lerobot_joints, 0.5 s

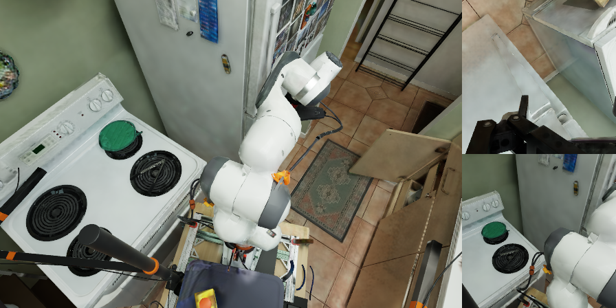R joints -21 -20 3 -122 24 92 -57, 418 -19 327, -6 40 -91, -57 74 36, 89. Camera -249 -5 1138, 50 12 -86, 24 -97 0
{"j1.pos": -20.6, "j2.pos": -20.1, "j3.pos": 3.2, "j4.pos": -122.4, "j5.pos": 23.7, "j6.pos": 91.8, "j7.pos": -56.9, "grip.pos": 100}

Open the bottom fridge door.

{"j1.pos": -28.7, "j2.pos": -22.4, "j3.pos": 4.0, "j4.pos": -132.8, "j5.pos": 42.8, "j6.pos": 97.9, "j7.pos": -91.2, "grip.pos": 100}
